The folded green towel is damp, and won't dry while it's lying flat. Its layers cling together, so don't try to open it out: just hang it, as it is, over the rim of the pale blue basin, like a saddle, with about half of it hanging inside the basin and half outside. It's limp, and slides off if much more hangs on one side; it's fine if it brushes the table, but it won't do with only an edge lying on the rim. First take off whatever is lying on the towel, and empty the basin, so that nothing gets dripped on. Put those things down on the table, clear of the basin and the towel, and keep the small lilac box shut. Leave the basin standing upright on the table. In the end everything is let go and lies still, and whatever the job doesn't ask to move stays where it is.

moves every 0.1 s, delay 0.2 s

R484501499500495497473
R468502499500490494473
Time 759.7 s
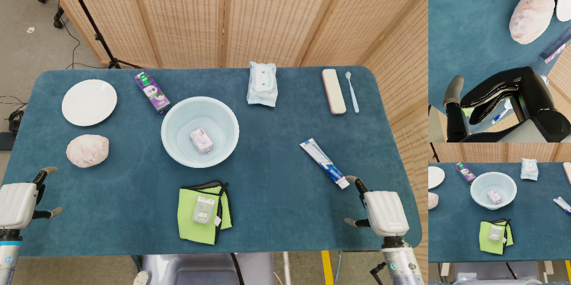C568 R594666274454581536499459591106e611589200 L392658279548575546497449586100e376588201

R449503498499484493491
R441504497499481491500
R437504497499480491500
R437504497499480491500
R437504497498480490500
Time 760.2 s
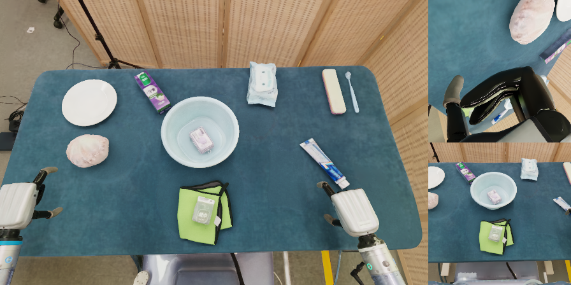C568 R577667274459587527476461589079e610589204 L392658279548575546497449586100e376588201

R437504497498481490500
R438504497498481491500
R438505497498480491500
R438504497499480491500
R437503497499481491500
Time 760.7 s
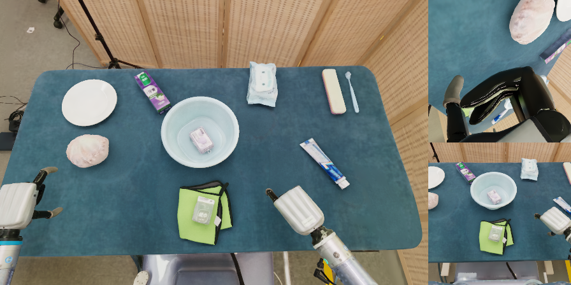C568 R546669272470595513440471574079e608589216 L392658279548575546497449586100e376588201

R437503497498481490500
R436503496498481490500
R436503495498480491500
R436504494497480491500
R446503496498483491500
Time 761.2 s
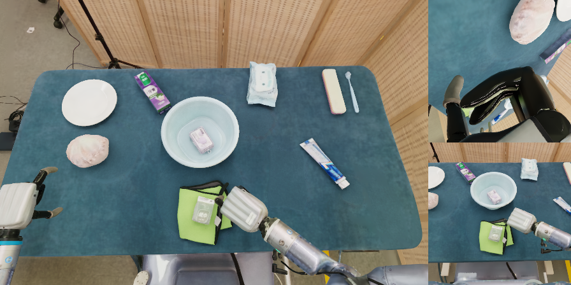C568 R515671271487599505414487549079e597590235 L392658279548575546497449586100e376588201

R456502497499487493500
R476501499500493496500
R491500499
hold
hold
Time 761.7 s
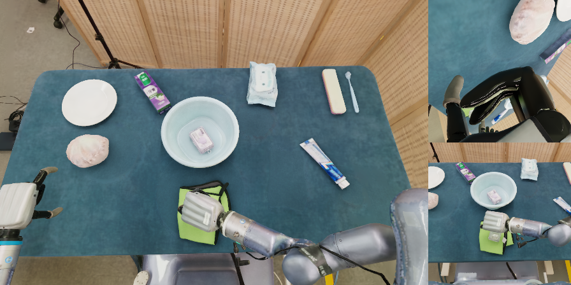C568 R491672269500600501403500525079e576585252 L392658279548575546497449586100e376588201

hold
R500514500
R500526500
R501529498
R500525498
R501520498
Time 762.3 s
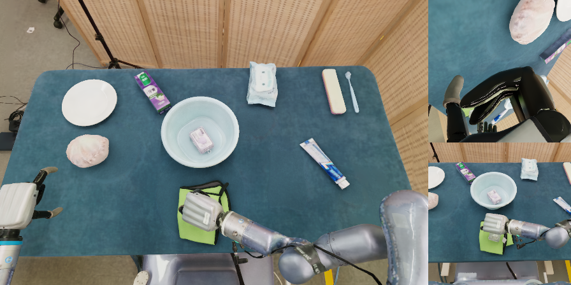C568 R491679270500600501403500525079e575590252 L392658279548575546497449586100e376588201

R501517498
R500509499499500500460
R500504499499500500460
R500501499500500500460
R500500500500500500460
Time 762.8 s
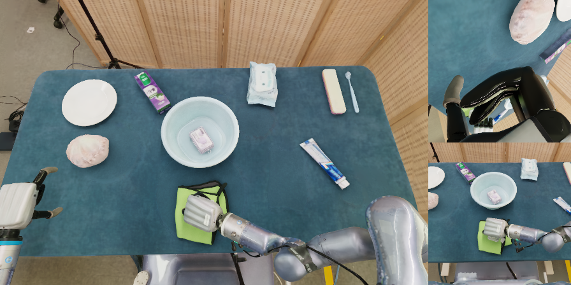C568 R491687269500600500403500525055e575598251 L392658279548575546497449586100e376588201

R500500499500500500460
R500500499500500500460
hold
hold
hold
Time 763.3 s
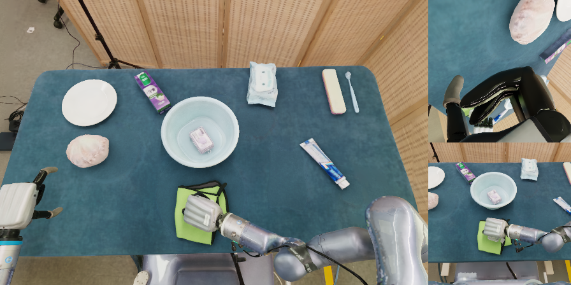C568 R491687269500600500403500524052e575598251 L392658279548575546497449586100e376588201

hold
hold
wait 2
R500484500
R499469500
R479467504
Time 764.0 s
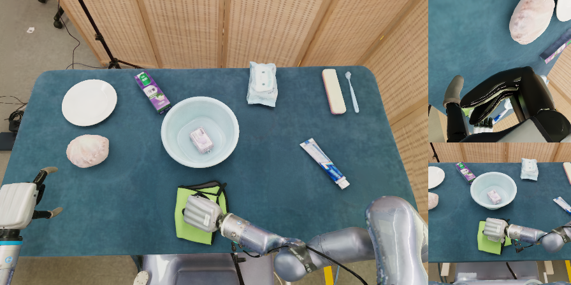C568 R491686269500600500403500524052e573597251 L392658279548575546497449586100e376588201

R461473504
R445484500 L515502508499504503484
R438495500 L531503516498508506484
R436499500 L548503523497512508495
R436498499 L555504527497514510500
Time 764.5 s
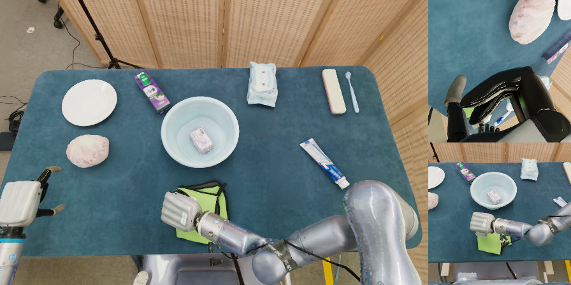C568 R475675269501600500403501525051e559589257 L395659281546578543502450587089e376588204

R440510499 L559504529497515510500
R445522498 L559505529496514510500
R468530496 L559505529496514510500
R486530496 L560505529496515510500
R497527499 L560505528496515510500
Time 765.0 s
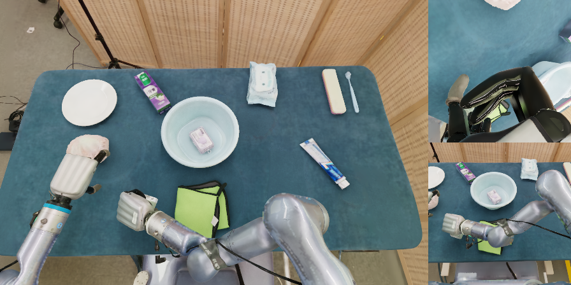C568 R446681270500600501403500525051e532594256 L422662296537589528533459585086e381586220

R499522500 L560505528496515510500
R500511500 L559505529496515510500
R500503501 L558505529496514511500
R500499502 L558505529496514511500
L559505528496515511500
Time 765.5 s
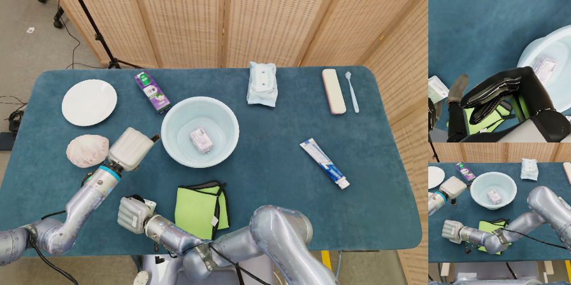C568 R444691269500600500403500524051e529604252 L451665311524596513561475575086e394583240

R500499501500500501532 L559504528497515512500
R500499501500500501532 L559505528496515512500
R500500501500500500524e494494500 L551504524497513510500
R500500501500500500507e493494500 L541503521498511509500
R499499502 L522503511499506505500
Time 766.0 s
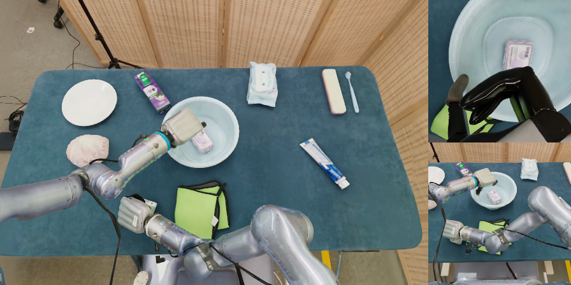C568 R444691269500600500403500524067e529604253 L478667324508600502580493560086e415580254

L506501504
hold
hold
hold
hold
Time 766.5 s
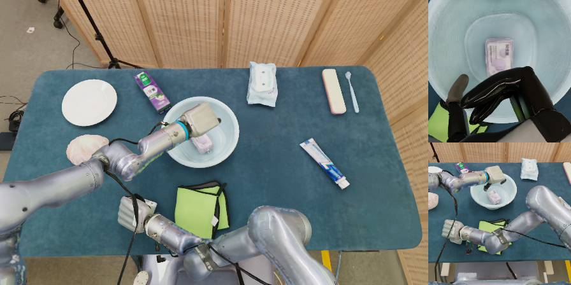C568 R444691269500600500403500524070e528602253 L488668330500600500586500552086e423584257

hold
hold
R500486500 L500513500
R500471500 L500527499
R511466502499502501500 L499536498
R524470502499504501500 L500536500
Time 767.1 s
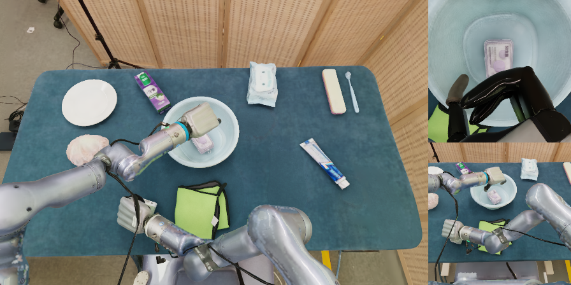C568 R444688268500600500403500524070e529600253 L488671330500600501586500552086e423587257

R542486504497507501489 L499531501
R554498504496510502489 L500525500
R560504504496511502500 L499519501
R557503503496510502500 L500516500
R558503504496510502500 L501508501500500501460
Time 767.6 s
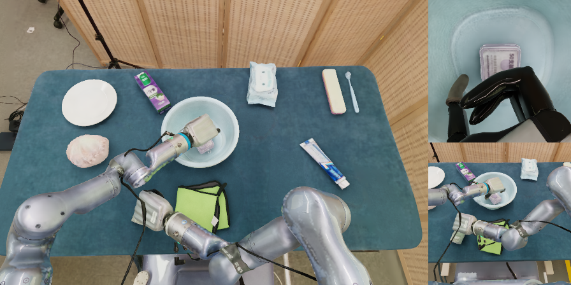C568 R462679269497600496406499534067e542592258 L488687329501600500585500552086e427600255

R558503503496511502500 L501502500500500500460
R550503502496509501500e538497493 L501499500500500499460
R540502501497507501500 L500499500500500500460
R521500501499503501500 L500499500500500500460
R507500500 L501499500500500499460
